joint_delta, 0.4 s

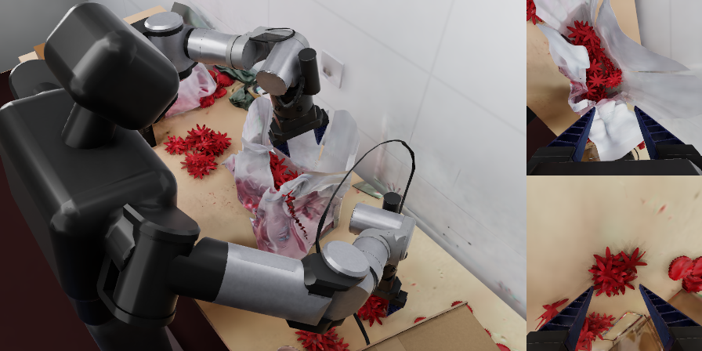R joints -63 -50 69 -61 -75 69 -87, 429 -329 27, 4 -7 -100, 41 -91 8, 84. L joints -95 30 -61 -72 75 91 -47, 476 -1 268, 24 2 -97, 93 -28 22, 75. Camera -114 -619 1141, 40 52 -75, 80 -61 0

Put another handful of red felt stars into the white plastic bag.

R507516502526503489490499 L500500500500500500500501
